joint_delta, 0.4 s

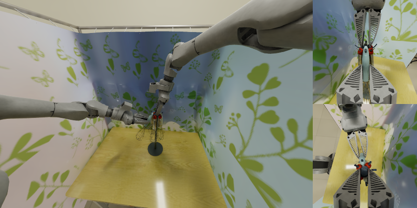R joints 82 -8 -140 -77 83 -25 56, 554 17 412, 1 25 -97, 100 7 3, 26. L joints -65 68 147 -102 -70 -14 -36, 538 88 351, 26 -84 -48, -96 -27 -4, 23. Base. Camera 48 23 776, 87 0 -50, 0 -100 0

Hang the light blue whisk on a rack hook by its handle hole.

R500500500500500500500495 L524484515524477441499490 B500500500
